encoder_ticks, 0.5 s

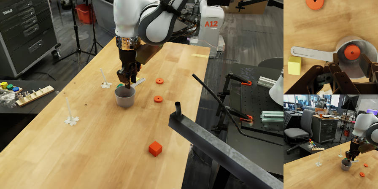R joints 3 33 8 -116 -12 148 30, 585 117 95, 0 -2 -100, 18 98 -2, 41. Camera 280 808 639, 27 -73 -62, -94 -35 0
2080,2426,2142,729,1914,3736,2389,41

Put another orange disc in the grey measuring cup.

2034,2331,2137,478,1910,3895,2352,41
